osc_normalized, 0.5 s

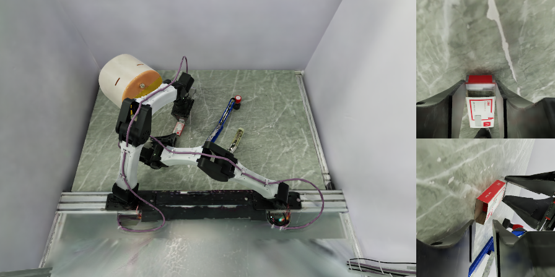R 298 147 24, 89 -7 -45, 45 1 89, 22. L 405 107 24, 23 -7 -97, -32 -95 0, 34. Camera -185 -7 936, 46 -1 -89, -1 -100 1

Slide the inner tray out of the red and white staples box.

[0.000, 0.000, 0.000, 0.000, 0.000, 0.000, 0.50, 0.103, -0.036, -0.002, 0.000, 0.000, 0.000, 0.27]
